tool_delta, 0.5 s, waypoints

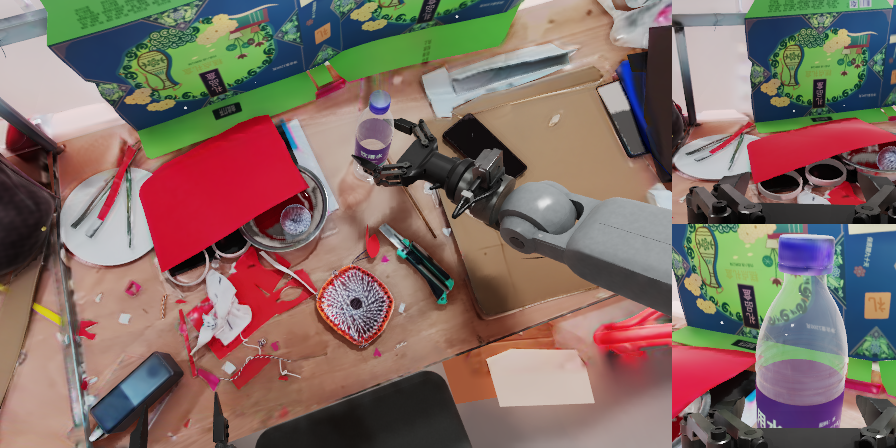R 63 668 377, -73 35 59, 62 0 78, 89. L -195 593 -45, -16 28 95, 99 -1 17, 89. Camera 772, 0 95 31, 100 0 0

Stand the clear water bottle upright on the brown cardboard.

R500499505500500500459
